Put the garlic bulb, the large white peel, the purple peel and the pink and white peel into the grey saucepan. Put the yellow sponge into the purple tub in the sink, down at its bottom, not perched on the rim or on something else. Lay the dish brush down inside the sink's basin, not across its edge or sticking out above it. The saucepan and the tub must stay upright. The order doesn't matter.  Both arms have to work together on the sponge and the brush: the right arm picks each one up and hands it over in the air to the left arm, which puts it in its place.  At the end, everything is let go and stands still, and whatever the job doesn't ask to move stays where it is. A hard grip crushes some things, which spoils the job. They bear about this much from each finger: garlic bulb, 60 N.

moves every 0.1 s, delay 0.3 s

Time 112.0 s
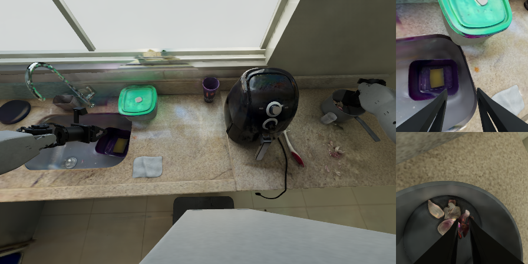C565 R711674373542587527583475450017e651592263 L394658321535581547593475474046e358542215 E500565

R500506502e497496507 L502493499501501499500
R500506503e497496507 L501492499
R501499504 L500495499
R503494504 L500496500
R502496502 L500497501
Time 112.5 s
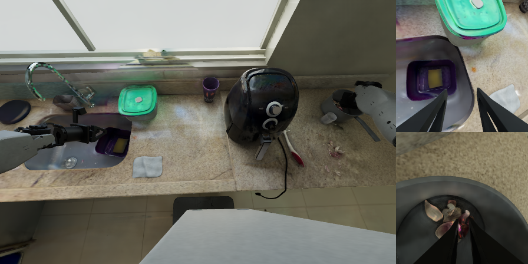C565 R711678373542587526583475450017e649593265 L395656320537580547593473473046e358539216 E500565

R502497500 L500497501
R501497500 L500498500
R501497500
R501498500 L500498500
L500498500
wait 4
R500499500500500500520
R500499500500500500520
R500499500500500500518
hold
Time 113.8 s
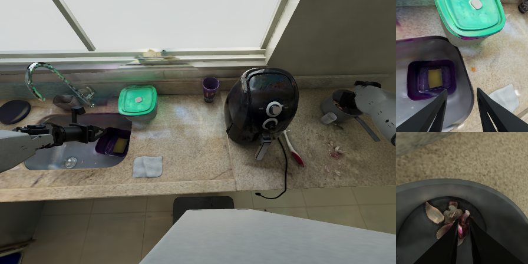C565 R711678374542587527583475450018e649593266 L395655320537580547593473473046e358538216 E500565

hold
hold
hold
R498485499
R496471498
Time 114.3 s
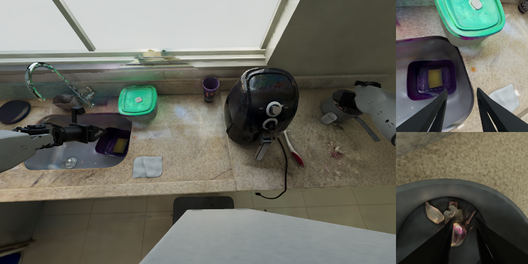C565 R712678374542587527583475450035e650592266 L395655320537580547593473473046e358538216 E500565

R493458495
R499449489
R493455480499497500509
R484465474498493501509
R476482470497490502505
R476494468496489502500
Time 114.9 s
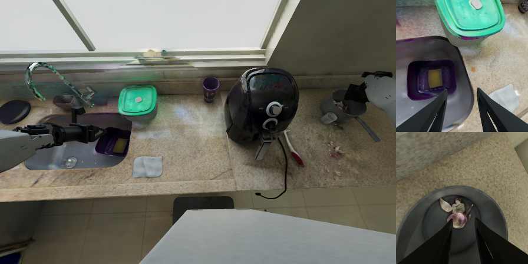C565 R706662374541587528583476450037e658586257 L395655320537580547593473473046e358538216 E500565

R479499473497490502500
R478502473497490502500
R477502472497490502500e513475477
R478503473497491502500e512476479
R480499475498491502500
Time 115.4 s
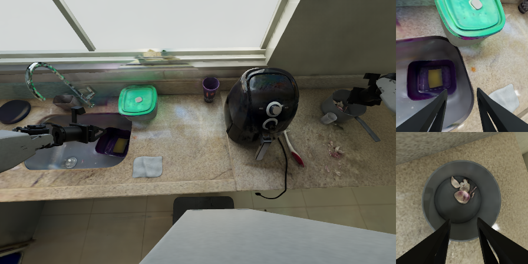C565 R695655362533589532591478465043e669576241 L395655320537580547593473473046e358538216 E500565

R477494480499490502500
R479499476498491502500
R479504472497491502500
R476505471497490502500
R478502474498491502500
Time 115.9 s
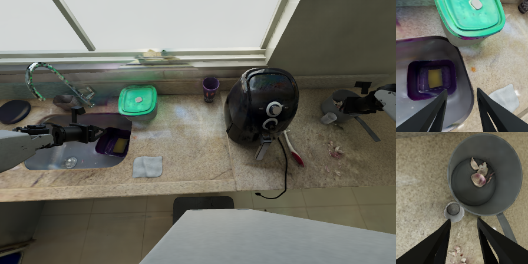C565 R682656351523591534597482482043e674567232 L395655320537580547593473473046e358538216 E500565

R479501475498491502500
R477502473497490502500
R477503474497491502500
R477503474498491502500
R476503473498490502500
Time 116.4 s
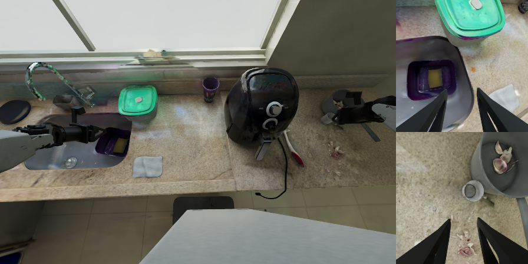C565 R669658338513593533599486501043e676559224 L395655320537580547593473473046e358538216 E500565

R477503474497491502500
R478503474497491503500
R475503474498490503500
R477504474497491502500
R477505474497493502500
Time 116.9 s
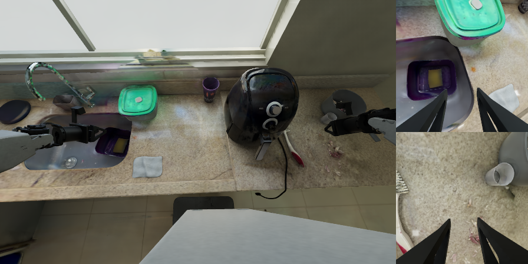C565 R658660327505595531598490516043e678554219 L395655320537580547593473473046e358538216 E500565

R475505475498493502500
R476504475499494501500
R477506473498495501500
R476506474498495501500
R477506476498495501500
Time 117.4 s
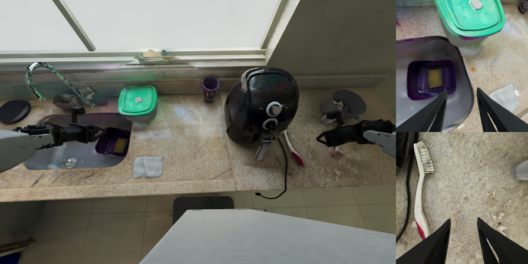C565 R646662316496596529595495529043e678550216 L395655320537580547593473473046e358538216 E500565

R476507475499494501500
R476507474499494501500
R477507474498495502500
R488504485498497501500
R491507491499498500500
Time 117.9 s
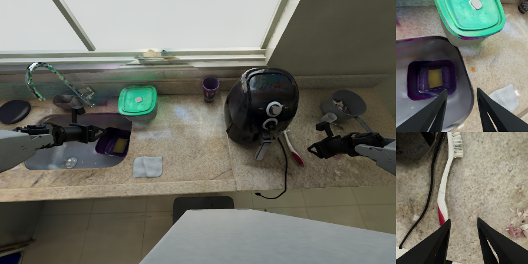C565 R633666303491596526592498539043e678547214 L395655320537580547593473473046e358538216 E500565

R491510492500498500500
R489511492499498501500
R489511491499498501500
R490509494
R495508497
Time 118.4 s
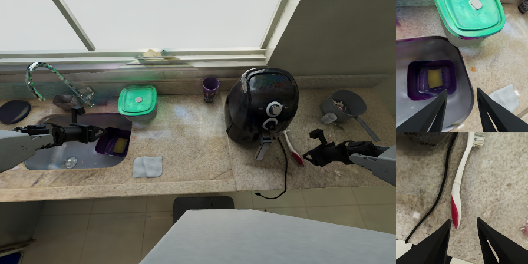C565 R629669298490596525591498542043e678547213 L395655320537580547593473473046e358538216 E500565

R497508499
R497508500
R498508500
R498508500
R499505500
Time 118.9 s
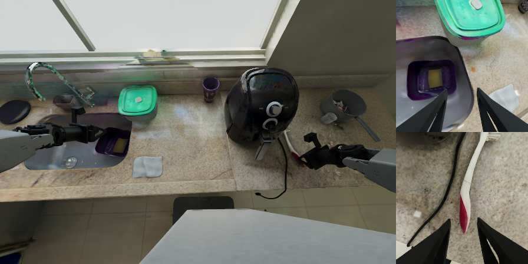C565 R625673296489596525590499544043e678550214 L395655320537580547593473473046e358538216 E500565

R499502499
hold
hold
hold
R502503499499501500500
